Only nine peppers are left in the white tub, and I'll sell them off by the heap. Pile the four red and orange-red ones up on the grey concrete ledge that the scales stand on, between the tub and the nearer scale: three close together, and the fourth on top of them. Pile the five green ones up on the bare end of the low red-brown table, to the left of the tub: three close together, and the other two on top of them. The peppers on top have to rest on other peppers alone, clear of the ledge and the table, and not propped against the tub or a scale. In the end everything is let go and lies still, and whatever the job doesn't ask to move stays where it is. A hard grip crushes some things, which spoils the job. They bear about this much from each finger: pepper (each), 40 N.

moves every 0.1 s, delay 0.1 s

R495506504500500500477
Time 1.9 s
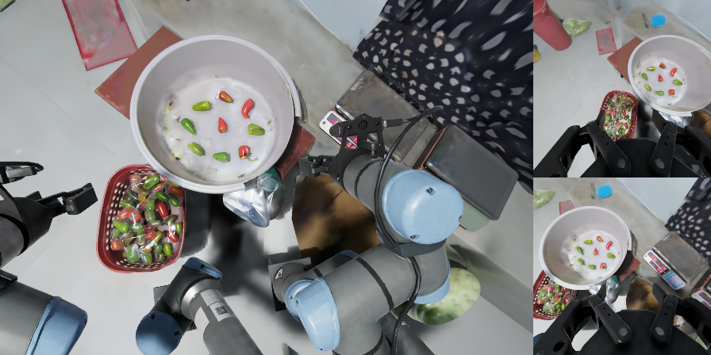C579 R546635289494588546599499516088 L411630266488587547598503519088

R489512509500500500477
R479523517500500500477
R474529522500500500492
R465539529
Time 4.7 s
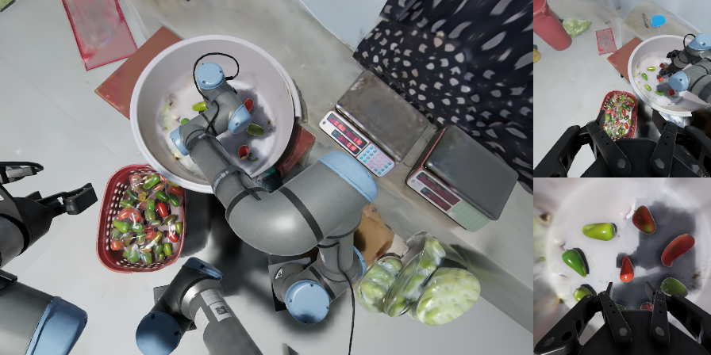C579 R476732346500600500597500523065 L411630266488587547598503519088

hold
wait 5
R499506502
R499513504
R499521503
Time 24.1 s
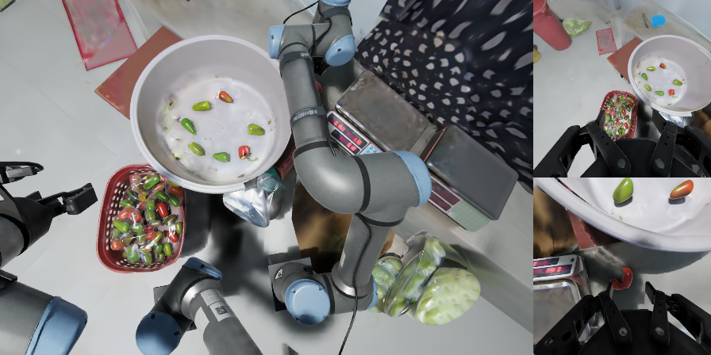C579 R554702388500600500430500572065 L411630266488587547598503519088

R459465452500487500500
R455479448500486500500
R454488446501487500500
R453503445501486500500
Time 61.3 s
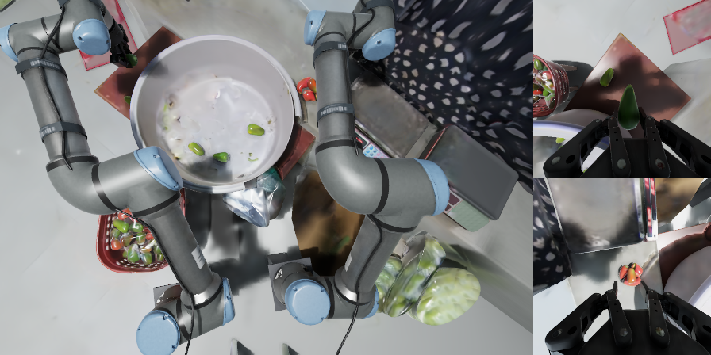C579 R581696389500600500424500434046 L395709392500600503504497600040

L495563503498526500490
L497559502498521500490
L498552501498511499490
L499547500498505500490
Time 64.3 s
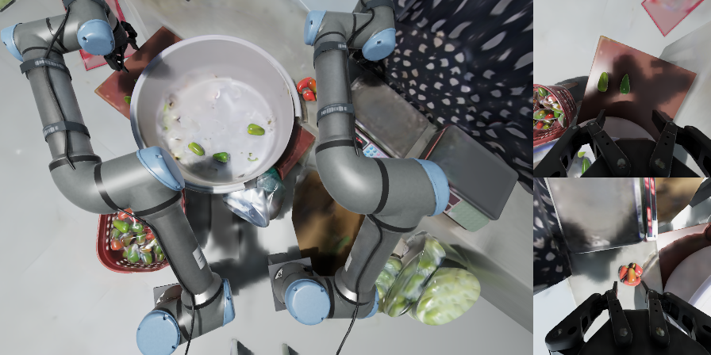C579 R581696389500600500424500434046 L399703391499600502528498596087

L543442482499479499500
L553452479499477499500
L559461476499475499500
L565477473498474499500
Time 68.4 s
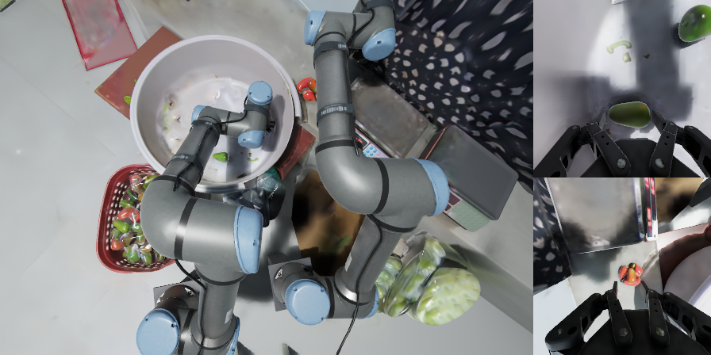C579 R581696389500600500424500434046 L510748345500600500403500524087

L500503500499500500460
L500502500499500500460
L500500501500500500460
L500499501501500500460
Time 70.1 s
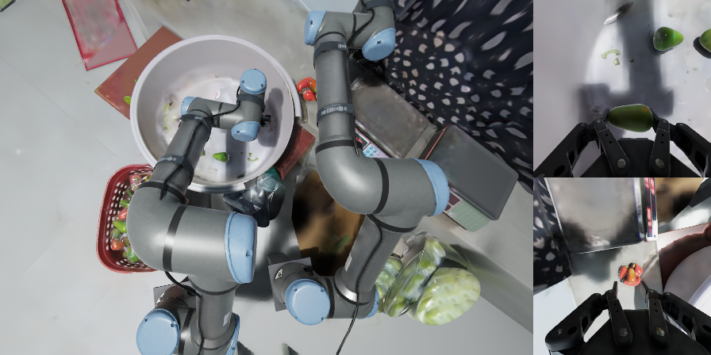C579 R581696389500600500424500434046 L502733347500600499403500524074

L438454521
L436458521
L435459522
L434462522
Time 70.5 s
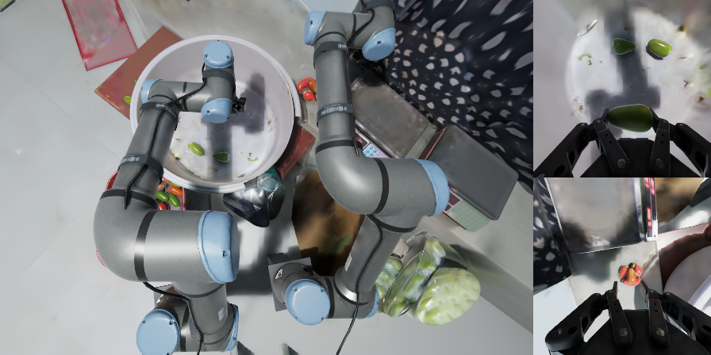C579 R581696389500600500424500434046 L479717354500600499403500524074

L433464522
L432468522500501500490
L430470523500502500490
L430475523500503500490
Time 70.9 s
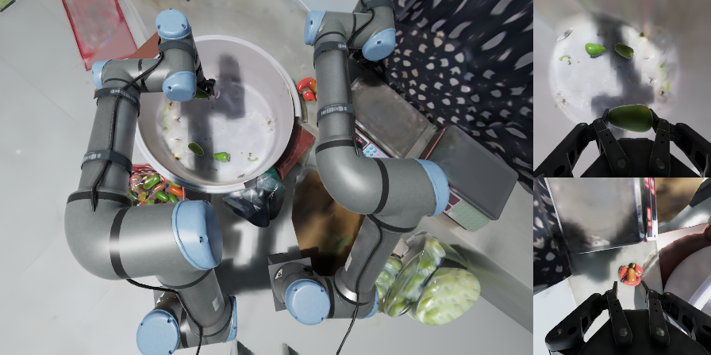C579 R581696389500600500424500434046 L454705362500600499403500525074

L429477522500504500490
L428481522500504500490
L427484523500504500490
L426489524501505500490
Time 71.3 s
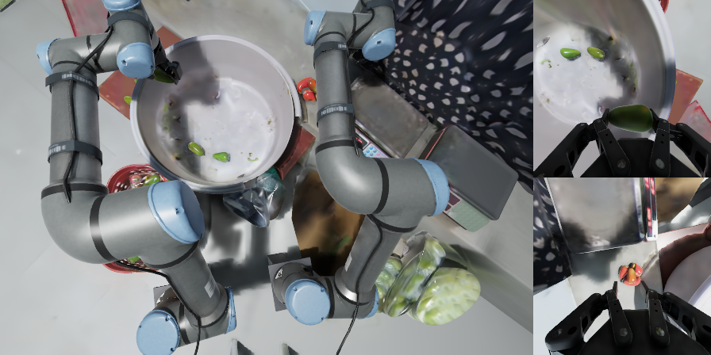C579 R581696389500600500424500434046 L425696372500600499405500530074

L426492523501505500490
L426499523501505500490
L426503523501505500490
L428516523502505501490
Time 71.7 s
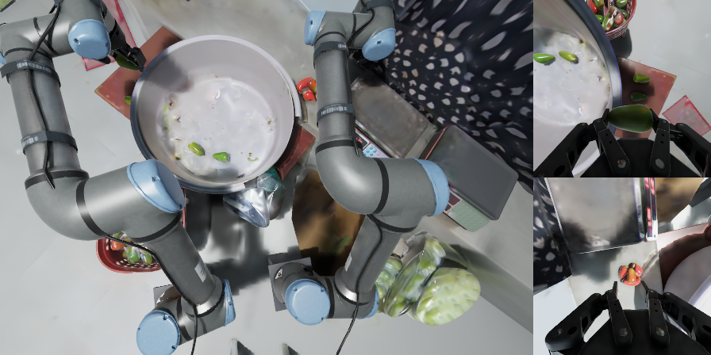C579 R581696389500600500424500434046 L400694379500600501406500535074

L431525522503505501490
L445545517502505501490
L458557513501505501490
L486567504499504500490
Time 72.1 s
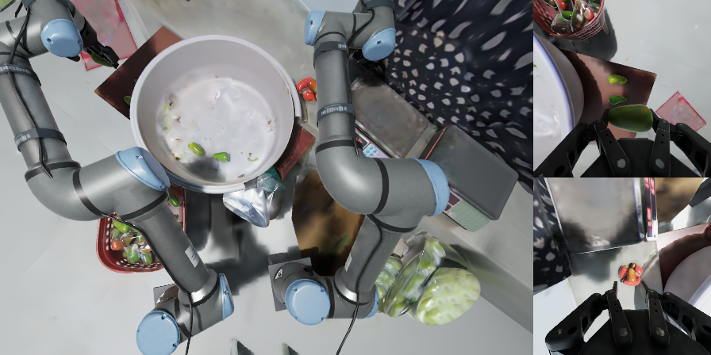C579 R581696389500600500424500434046 L377705387499600504409498541074

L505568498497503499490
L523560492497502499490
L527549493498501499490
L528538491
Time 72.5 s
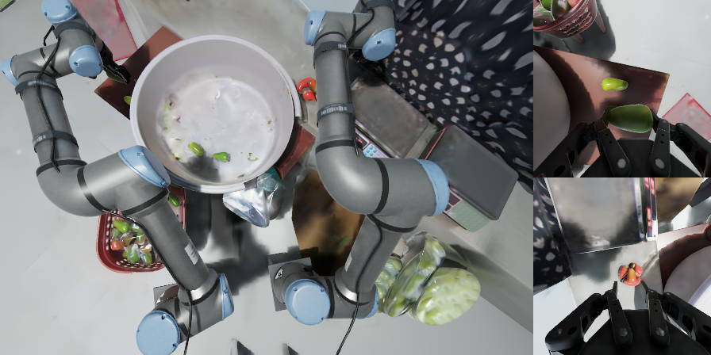C579 R581696389500600500424500434046 L379729386500600501411500545074

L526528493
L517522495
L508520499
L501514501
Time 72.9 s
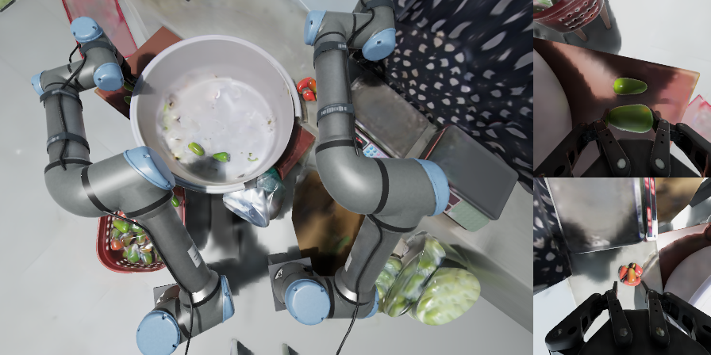C579 R581696389500600500424500434046 L387740383500600500411500545074

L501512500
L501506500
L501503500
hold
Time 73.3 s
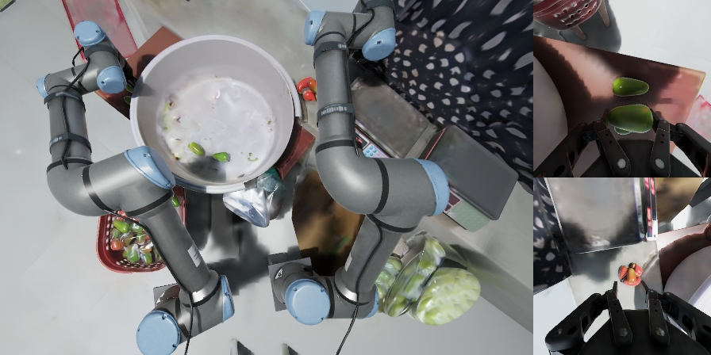C579 R581696389500600500424500434046 L387743383500600500411500545074

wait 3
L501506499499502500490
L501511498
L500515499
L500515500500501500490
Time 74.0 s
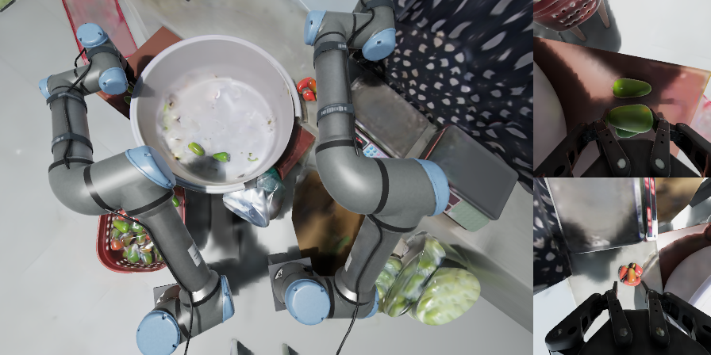C579 R581696389500600500424500434046 L388746383500600499411501546074

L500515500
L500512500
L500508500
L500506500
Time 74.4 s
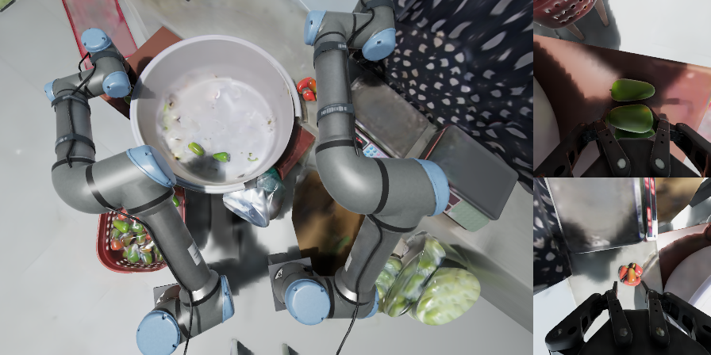C579 R581696389500600500424500434046 L388750383500600499412501547074

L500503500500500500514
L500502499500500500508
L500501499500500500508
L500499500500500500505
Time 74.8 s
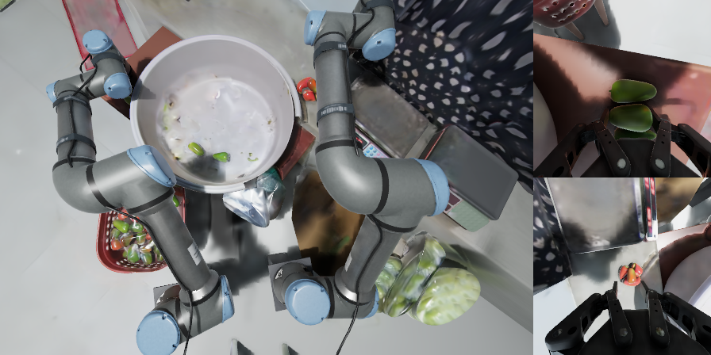C579 R581696389500600500424500434046 L388752383501600499412501547080

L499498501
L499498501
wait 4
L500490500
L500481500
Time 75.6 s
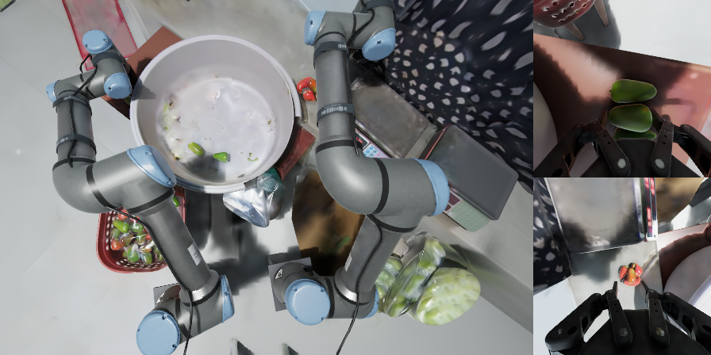C579 R581696389500600500424500434046 L388751383501600499412501547082

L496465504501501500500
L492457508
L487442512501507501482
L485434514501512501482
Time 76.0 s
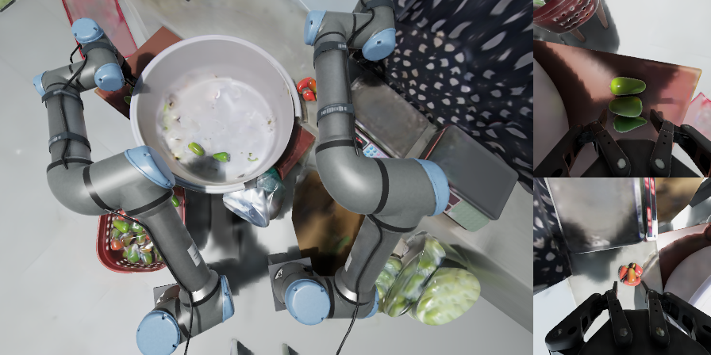C579 R581696389500600500424500434046 L386739385501600500412501548081

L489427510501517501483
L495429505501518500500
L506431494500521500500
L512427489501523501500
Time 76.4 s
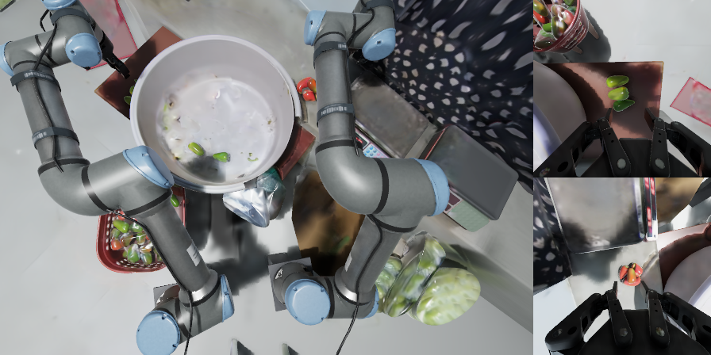C579 R581696389500600500424500434046 L383714388500600501424500565064

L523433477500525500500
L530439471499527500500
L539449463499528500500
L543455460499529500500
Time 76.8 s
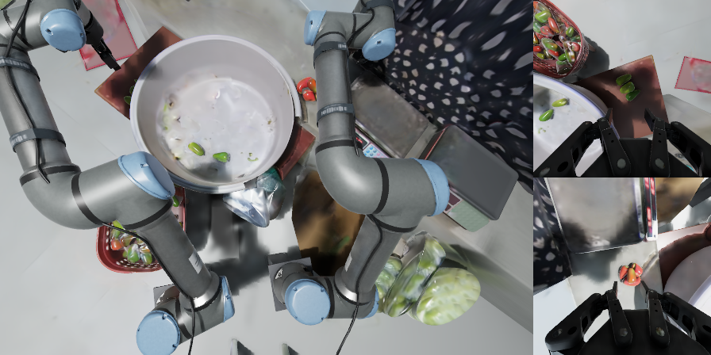C579 R581696389500600500424500434046 L391690379500600500449500586064

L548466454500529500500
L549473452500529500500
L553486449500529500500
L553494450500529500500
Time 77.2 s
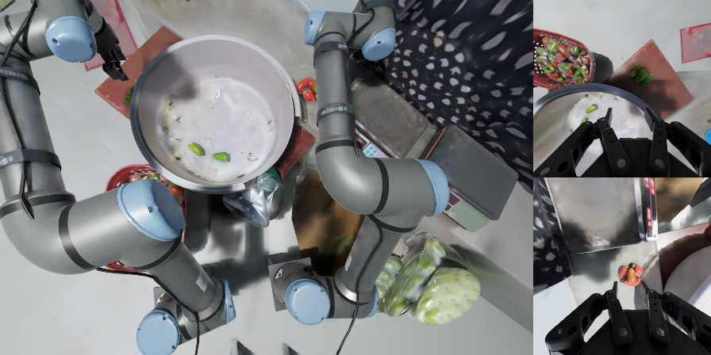C579 R581696389500600500424500434046 L411677360500600500489500599064

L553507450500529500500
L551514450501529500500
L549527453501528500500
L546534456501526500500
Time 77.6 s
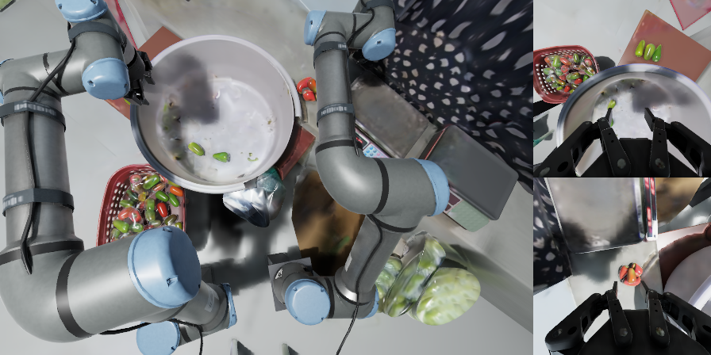C579 R581696389500600500424500434046 L428681344500600500522500598064

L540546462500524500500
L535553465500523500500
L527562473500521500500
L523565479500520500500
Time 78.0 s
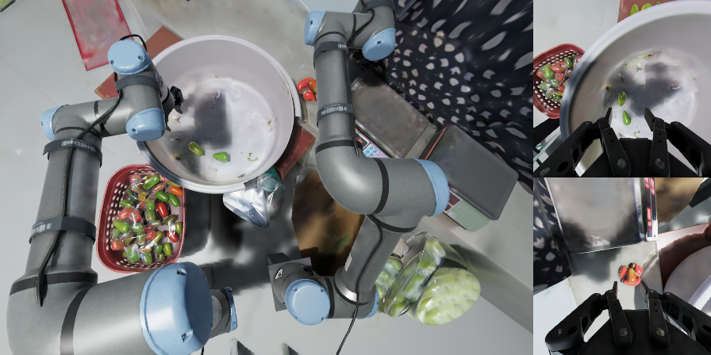C579 R581696389500600500424500434046 L443701329500600500553500585064

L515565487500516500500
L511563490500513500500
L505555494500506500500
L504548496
